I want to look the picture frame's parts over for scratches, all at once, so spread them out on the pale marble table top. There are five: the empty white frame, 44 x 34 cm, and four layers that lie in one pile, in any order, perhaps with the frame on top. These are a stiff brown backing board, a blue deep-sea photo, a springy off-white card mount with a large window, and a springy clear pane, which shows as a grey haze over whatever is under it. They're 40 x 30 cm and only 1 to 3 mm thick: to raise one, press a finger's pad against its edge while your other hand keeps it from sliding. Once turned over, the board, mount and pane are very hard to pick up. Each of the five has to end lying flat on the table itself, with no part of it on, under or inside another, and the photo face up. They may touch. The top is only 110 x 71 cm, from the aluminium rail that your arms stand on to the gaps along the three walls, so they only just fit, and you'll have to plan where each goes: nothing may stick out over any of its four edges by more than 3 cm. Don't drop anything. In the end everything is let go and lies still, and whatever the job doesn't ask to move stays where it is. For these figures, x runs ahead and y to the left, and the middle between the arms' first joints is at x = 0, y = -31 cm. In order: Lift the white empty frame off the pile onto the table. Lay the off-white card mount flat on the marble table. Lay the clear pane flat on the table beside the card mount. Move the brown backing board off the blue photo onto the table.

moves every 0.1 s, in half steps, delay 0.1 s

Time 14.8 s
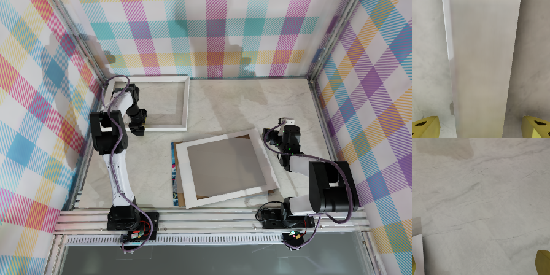C559 R573720387501553585600507494083 L414737400502600498498502600058

R480514438445476504492 L503400537516508504500
R479518431442476504488 L514398511521518501494
R476512428443474506492 L528406466517528500494
R476506428445474507489 L550428420510540499495
R478502426446476506493 L564430420516548496500
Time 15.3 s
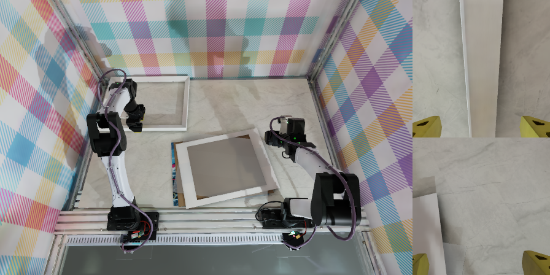C559 R571719379490575565599510504062 L415727398502600499502501600055

R478502424446476506488 L578442431521556493500
R478508421445476507492 L588454435523560492500
R478518418441476508491 L589462437521562490500
R478522415441476508495 L588464438521562490500
R476526408439476510500 L586464439521562490494
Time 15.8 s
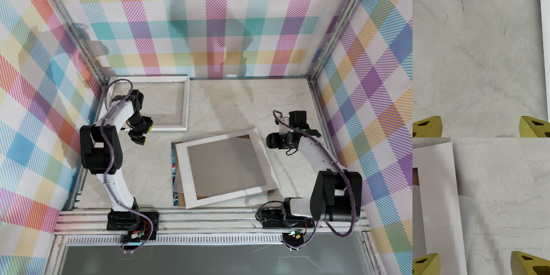C559 R568718371483589543598513512047 L425723381504600501527498596054

R475526401439476510500 L585464438523562489494
R476528402441476511500 L585466435521562487495
R476530405443476511500 L585468435521560487500
R478524426456480510500 L588470438523560486500
R479520448466484508500 L588474438523558486500
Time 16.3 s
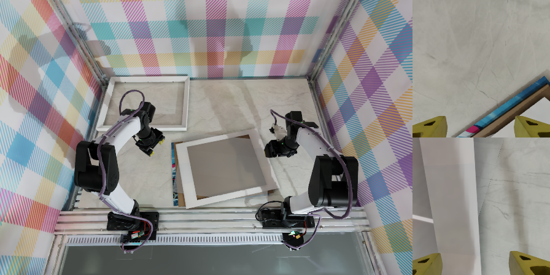C559 R566725357477597508596521518045 L440721364511599504560490579047

R483512460476490507500 L592478437524556484500
R485510465480492508500 L593482435524556484500
R483502469484494507500 L599490430525556483500
R485500470484494507500 L603494428525556483500
R485500470484494507500 L601502420523554483500
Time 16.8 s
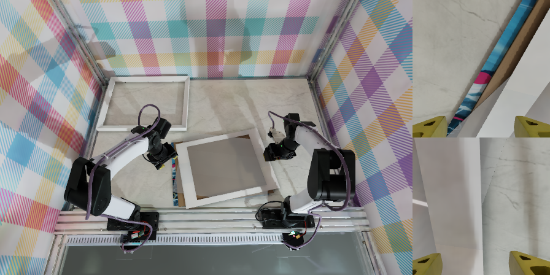C559 R565728355476597501595523520045 L455723348517598506582482554047

R486500469484494507500 L598504417517554483500
R485498470486496506500 L581506428516544484500
R486498472486496506500 L567502442511536486500
R487498473486496506500 L543500466510522487500
R493498479490498504500 L525498483507512490500
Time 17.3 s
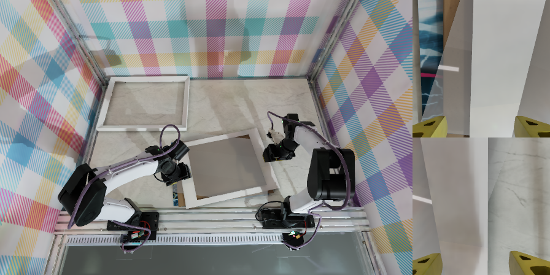C559 R564728353475597497595525521045 L469729332521598503594479526047

R496498487494498503500 L517492494507506490500
R499496496 L517488497507506490500
L517484497507506490500
L517484497507506490500
R501498504 L516484496506506492500
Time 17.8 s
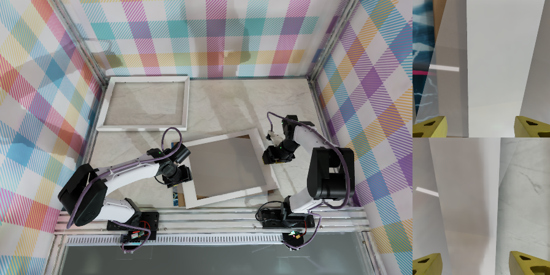C559 R563728350473596493594528520045 L469730331522598503594478525047

R500498506 L516484496506506492500
R500498506 L514484497506504492500
R501498504 L510488499504504493500
L507494499
L503498497
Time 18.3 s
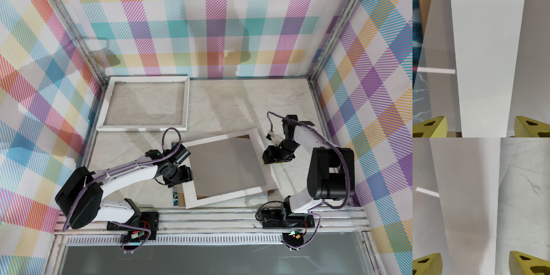C559 R563728351473596493594528521045 L471728330525597506594474522047

hold
hold
hold
hold
R496512507 L506510506501500499500
R491524508506500500500 L511518509503500497500
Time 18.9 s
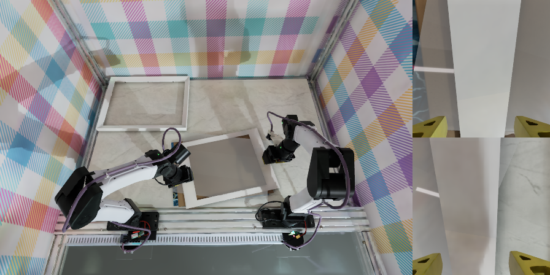C559 R563728351473596493594528521045 L471728330526596505594473522047

R489530511506502500500 L513522510
R492534506 L507524507
R494534497 L501524501499500501500
R497532494 L496524496496500504500
R497530492 L494522497496500504500
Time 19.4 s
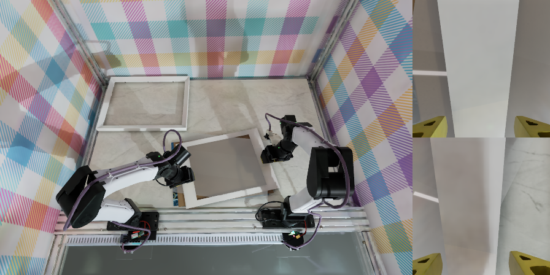C559 R562730353473596497594527523045 L472730331528596507593471521047

R499530487494504500500 L496518499496500504500
R497532483492504500500 L497514500
R497530480490504499500 L497512500
R497526483492504500500 L497512500
R499522484493504499500 L497512500
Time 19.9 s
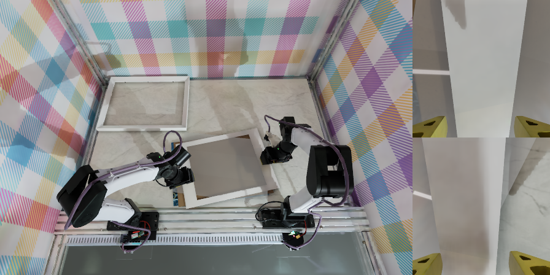C559 R562732352473596496594527523045 L472732330528596506594472521047

R499520487494504500500 L497510500
R500520486494504500500 L497506500
R500520486494504500500
R500520486494504500500
R499516490494504500500
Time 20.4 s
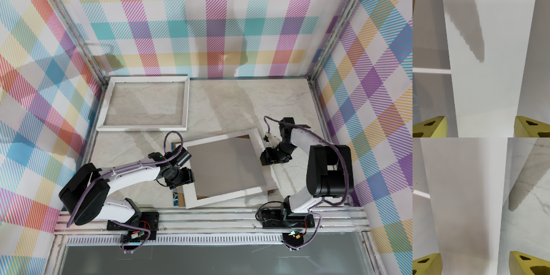C559 R562733351473596495594527523045 L472733330526596505594473521047

R500510497
hold
hold
hold
hold
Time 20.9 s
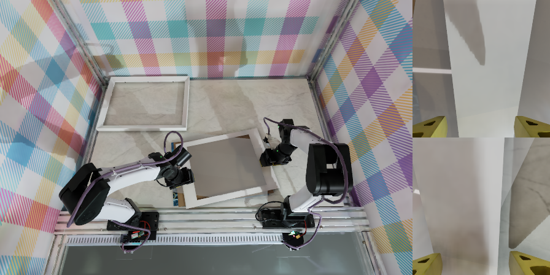C559 R562735351473596494594527521045 L472733330526596505594473521047

hold
R500502497 L500502500
R500506497 L500506500
R499506499 L500506500
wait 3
R492502500 L506502503
R483502497 L511502503
R483502497 L510502504
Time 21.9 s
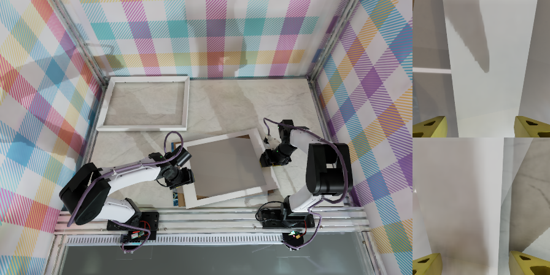C559 R562735350473596493594527520045 L472733330526596505594473521047

R479502496 L513502504
R480502494 L516502504
R480502491 L517502506
R480502491 L514502506
R479502490 L511502506
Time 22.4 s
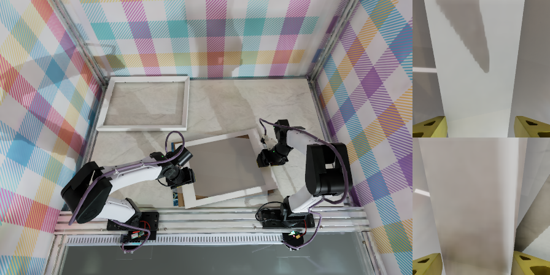C559 R559735350474596494594527520045 L473733331526596505594473521047

R476502490 L510502504
R476502490 L510502504
R477502489499498507500 L510502504
R477502489499498510500 L510502504
R477500489499498510500 L510502504
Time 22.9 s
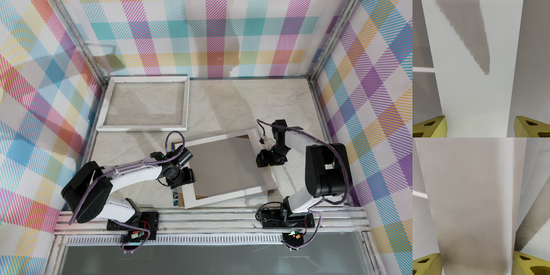C559 R558736350478597494595523520045 L473733331526596505594473521047

R477500489499498510500 L510502504
R477500489499498510500 L510502504
R477500489499498510500 L510502504
R477500489499498510500 L510502504
R477496483496498510500 L510502504
R479490476493498510500 L510502504
R466478480494494517500 L510502504
R455468483499490524500 L510502504
R460452486506496537500 L510502504
R466436486511500548500 L510502504
R466422483515506564495 L510502504
R466420480517506568495 L510502504
R466422480517506568494 L520500509501498496500
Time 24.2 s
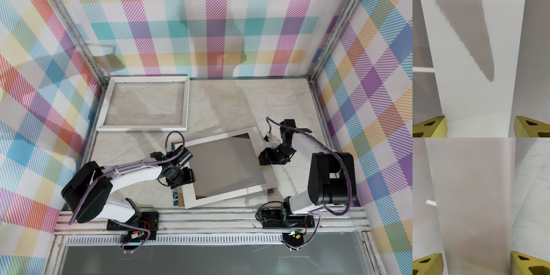C559 R559730351464593503592535517042 L473733331526596505594473521047

R465424482517506568500 L527496513504500493500
R466424483517508568495 L525496511506500486500
R466422483517510568500 L525494511506500480500
R475422489520514562500 L520494509507500476500
R480422494521518558500 L511494503507500476500
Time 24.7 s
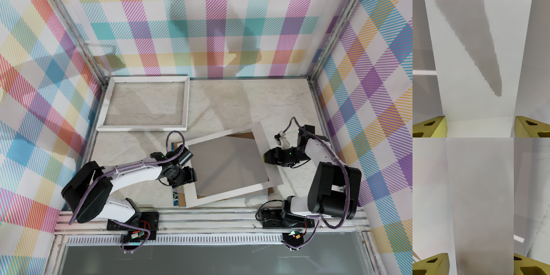C559 R557721350437576515577562513035 L475733331529595506593470520047

R483424497521520555495 L506494500504500476500
R486426500520522557495 L506494500503500477500
R487428504518526555495 L496498496501500482500
R489428508518528555500 L487502490500498486500
R487432501520526548500 L477510480494500497500
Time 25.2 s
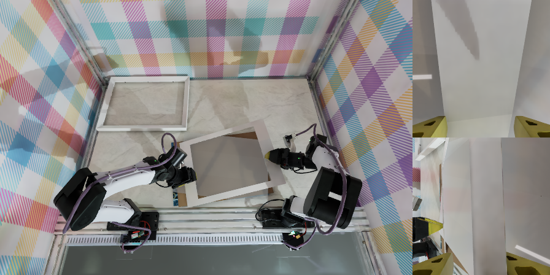C559 R555711349419548533553584507029 L476732332543590510587455519047

R487436496520524542500 L469516469489502508500
R494454497515516530482 L448516448480510520500
R501472504511510520482 L427516429473516527500
R506482511510504513490 L420516422472516528500
R506492508507504507489 L407498432476514527500
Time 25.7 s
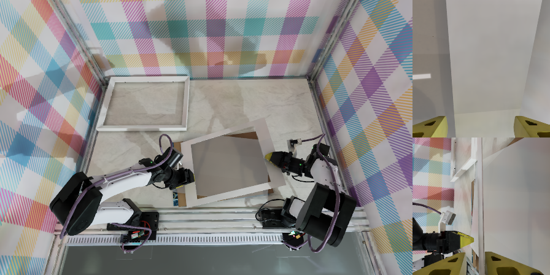C559 R553705347416531545537593505011 L473732330544589507588455516047

R507494507506502506489 L397482445480512523500
R507494507506502506500 L397470456484510518500
R507496507507502501500 L404458469491512511500
R507490507511502500500 L412452477496518507500
R506488506513502499500 L424448486499518504500
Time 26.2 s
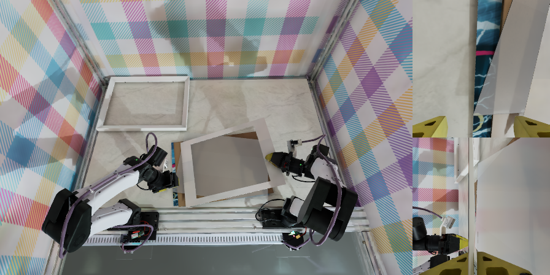C559 R553706348415529545533594502001 L455730325535594500593466517047

R506488506513502499500 L441450497501512501500
R506490506513502499500 L453458501503506500500
R504490504511500497500 L462464504504500499500
R503490503510500499500 L477468500
R501492501507500499500 L483468503504500496500
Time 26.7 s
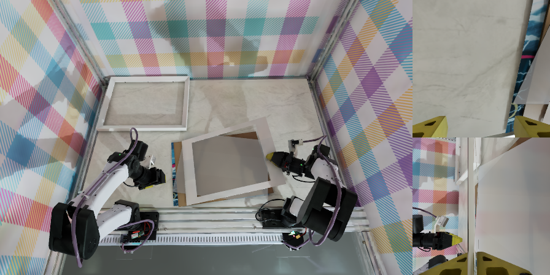C559 R554706348416527546533594504001 L443726327532595502593468517047

R501494501 L487468504504498496500
L486468508504494496500
L487468507503496497500
L487470507503496497500
L487470507503496497500
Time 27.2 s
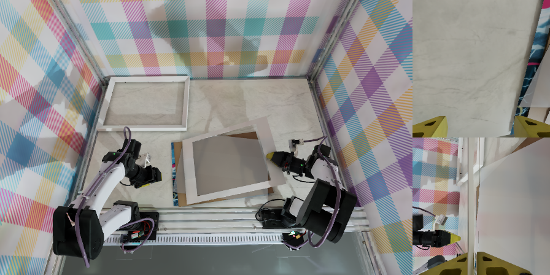C559 R554705348416526547533594507001 L440725329532595505593467519047

L489472506503494497500
L493472501
L499474499
L501474499
L503474497
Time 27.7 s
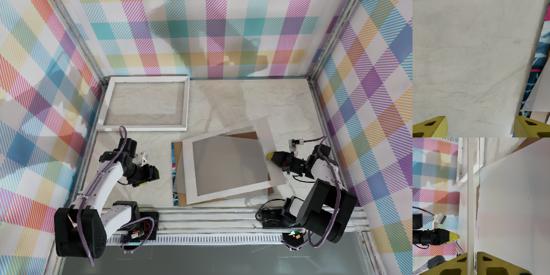C559 R554705348416526547533594507001 L438724330532595507592467521047

L503474497
L503474497
L503480497
L501488496
L500496494
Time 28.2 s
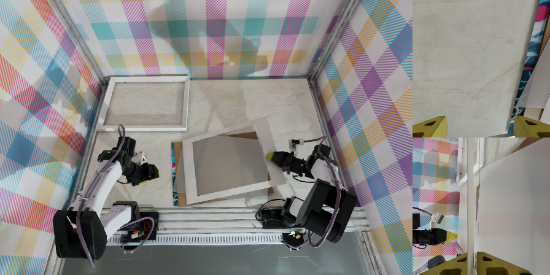C559 R554705348416526547533594507001 L438722331533594508592466521047

hold
hold
hold
hold
R503460497491500514500
R507420493484500530500
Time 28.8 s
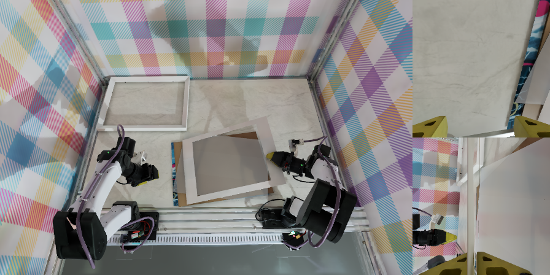C559 R554705348416526547533594507001 L438721330533594506592466521047

R518396510490504535500
R518392518497508540500
R507424510494510540500
R501452504487510538500
R497474500484508532500
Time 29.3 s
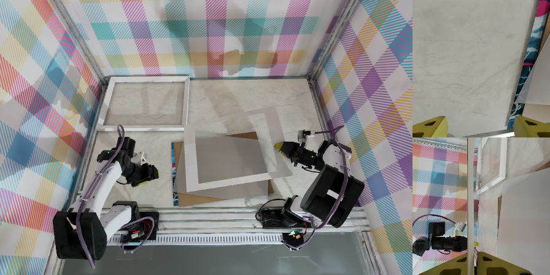C559 R559691353415516550522597508001 L438721330533594506592466521047

R496482499487506524500
R496484499490504518500
R494488497489504517500
R496490496490502516500
R496490496491502514500
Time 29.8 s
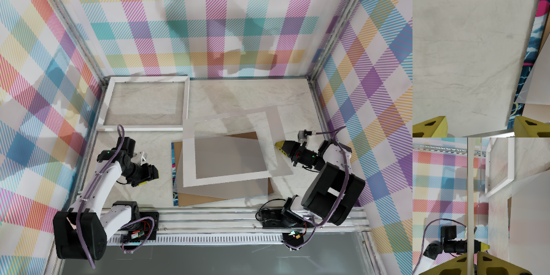C559 R559689353415511552516599505001 L438721330533594506592466521047

R494492494491502511500
R496496496491502508500
R497500497494500506500
hold
hold
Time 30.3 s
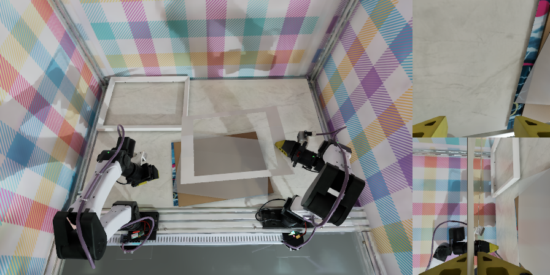C559 R559688353415508552510599501001 L438721330533594506592466521047

hold
hold
hold
hold
hold
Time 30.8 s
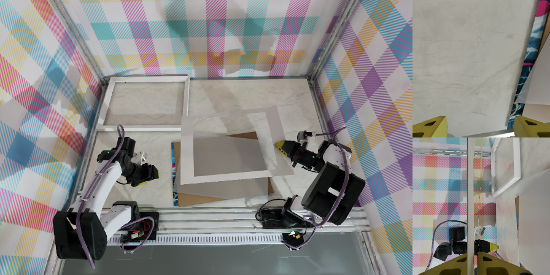C559 R559688353415508552510599501001 L438721330533594506592466521047

hold
hold
hold
R514498511499512499500
R511498514499516499500
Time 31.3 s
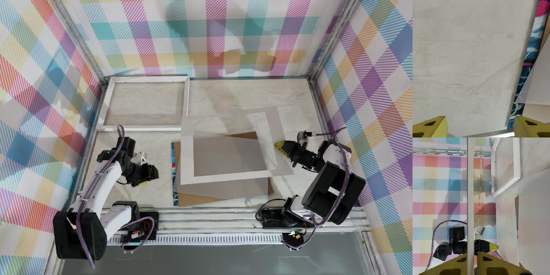C559 R559688353415508552510599501001 L438721330533594506592466521047

R518498527501530499500
R528494542503542497500
R544494564500554500500
R554486576501566499500 L493498521507488504500
R559472582507578496500 L486498545513476507500
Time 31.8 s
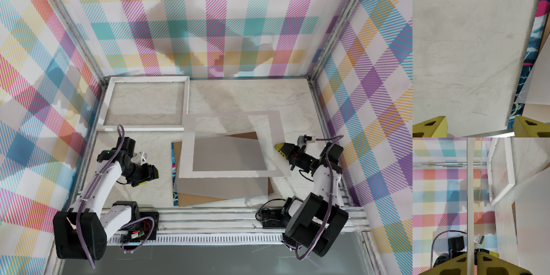C559 R560692353420511560509599494001 L438721330533594507592466521047

R562458588513586496500 L522492568516484513506
R568448591518592496500 L558486584516496518506
R573438591523594497500 L587482594514506523512
R579434585524590499500 L589484601513502524509
R582440577524584499500 L580486603514496528513
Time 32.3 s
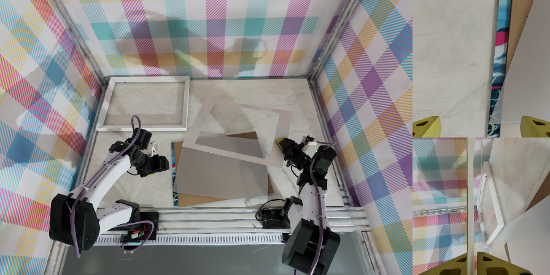C559 R564695363445518581510598485001 L448718340528595511594470515058

R579448568523582497500 L579488605515496530509
R576452562524580496500 L583490606517496528513
R576450560525580494500 L585492608518496527509
R582448560524580496500 L586502609520498526512
R585442557527582496500 L586510606520498526508
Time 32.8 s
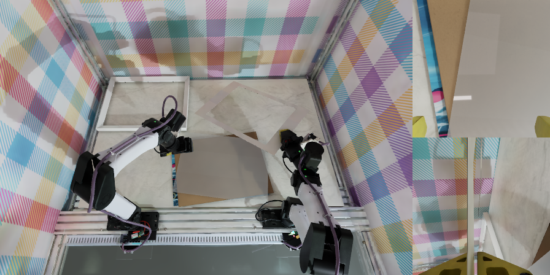C559 R569696373476521595509598480001 L468714361516597518598482507079

R585428557531582494500 L582528602515498527500
R583410558537580494500 L580540598513498527500
R585396562542580494500 L575558589510498527500
R585396562544580496500 L569570581506500528500
R583408561540578497500 L569576578506500525500
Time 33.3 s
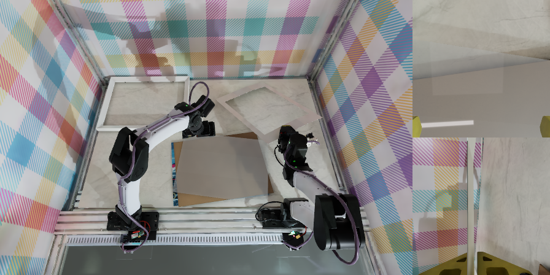C559 R577702383512529595509595470001 L489717383509595528599490503084

R582418557537578497500 L571578577506500523500
R579420548537572497500 L558572561507498518500
R572424538535568499500 L547564547508498514500
R557426526535554501500 L517558514501498516500
R541428521535542501500 L497554497497496517500
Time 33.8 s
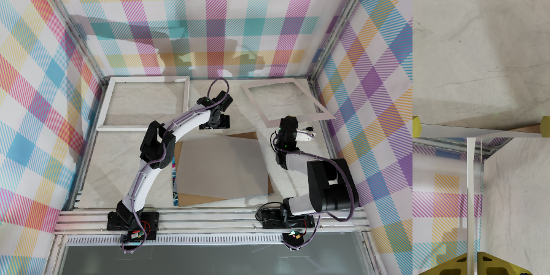C559 R587703393544527586507594467001 L504726399507594534600493500084

R528432511534530503500 L487548487497496517500
R524436507534524503500 L489542489497496517500
R518434504533520504500 L489542489497496514500
R517434506533518504500 L490542487497496514500
R514436506533518504500 L490542487497496514500
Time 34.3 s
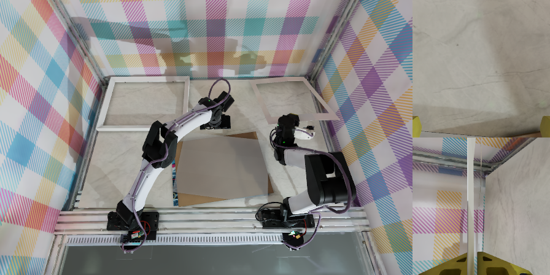C559 R589702394551526582505594467001 L504727399505594534600494501084

R514436506533516504500 L490542487497496514500
R514440506530514504500 L492540489496498513500
R511452503525512503500 L492532489496498510500
R508466500518508501500 L492516494497498506500
R506478500511504500500 L494504497
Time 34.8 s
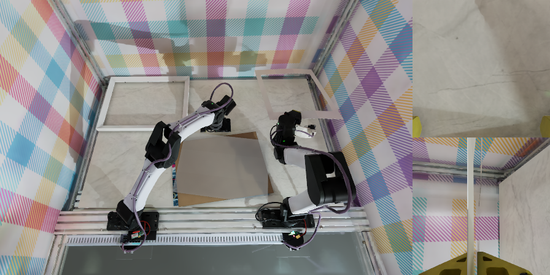C559 R591696395556518581502597477001 L504732398500594533600499501084

R501490501 L496500499
L497500497
hold
hold
R499504501
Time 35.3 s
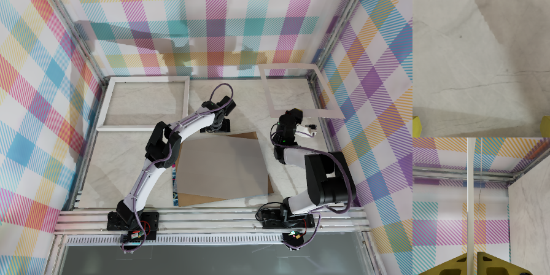C559 R591693395557514581502598482001 L504732398499594533600500502084

R499504501
R499504501
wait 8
R499510513494500500500 L503510503
R497516528490500501500 L506522506503500497500
R496530530494500500500 L506526506
R499540521501500501500 L507528507
R500548506511500503500 L511520511504500496500
R500536497521500504500 L511522511504500496500
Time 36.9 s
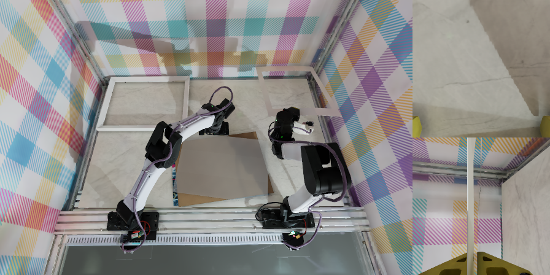C559 R591699400557518580503597477001 L502736396497595531600503502084

R501544484514500503500 L511518514506500494500
R504552476504502501500 L514516517507498493500
R504562473496502501500 L514514517507498493500
R504572470492502500500 L514512517507498493500
R507574470486502500514 L511512494506498494500
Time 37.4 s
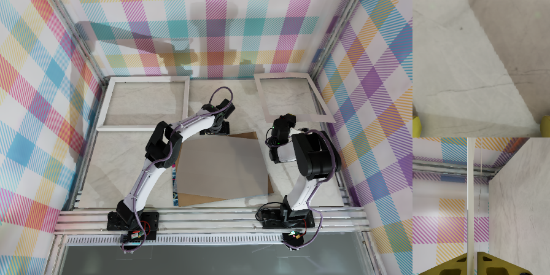C559 R590711399556518581503597476001 L503736397499594533600500502084

R507570470486502500514 L509512472
R506566469479502499527 L507512451
R506570466472502497517 L510512434497498497500
R506566466463502497522 L511514429
R507570465456502496514 L513512428494498497500
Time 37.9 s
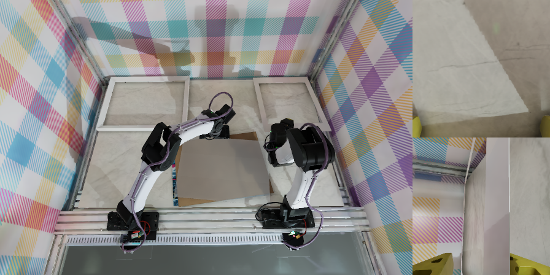C559 R591722397556527578504594465033 L503736392499593537600500503084

R507556467456502496522 L507514422493500499500
R504534476462502499515 L504514414489504500500
R504514479469502500516 L496518425486506506500
R504514470470502499509 L489520438482506510500
R504512459476502499507 L485504465482506510500
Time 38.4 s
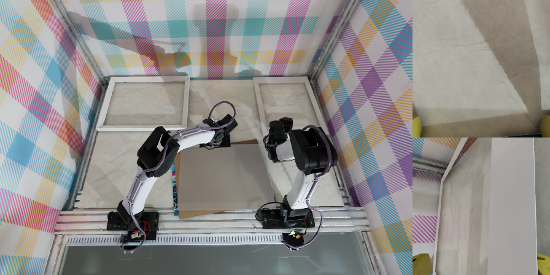C559 R591725396557538573506586450063 L503736381499593537600500503084

R507514451480502500500 L477490477480506511500
R510516445480504500500 L489470497484504507500
R510518439482504499500 L504452524493504499500
R509518443484504499500 L517450537501502493500
R511522424476504499500 L510470533501502493500
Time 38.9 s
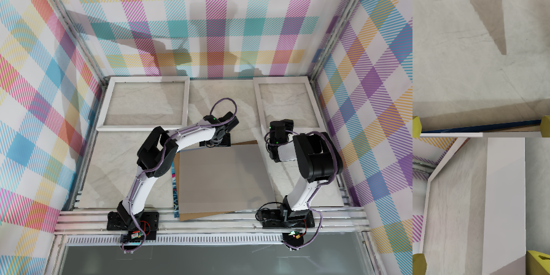C559 R591726391557545569507581442067 L503731381498594533600502502084

R513528408469504497500 L503494517
R513528414472504497500 L500504506
R510504439486504500488 L504504507
R506486460497504500488 L506504508
R504470470506504503493 L506502508
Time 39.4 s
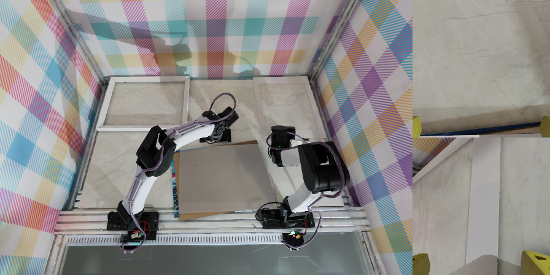C559 R592726383558551564508575434059 L504728383499594534600500502084

R504470473507504501500 L506502508
R504480473504504501500 L504502507
R504490473501504501500 L501502504
R504494473501504501500
R503494475503504503500
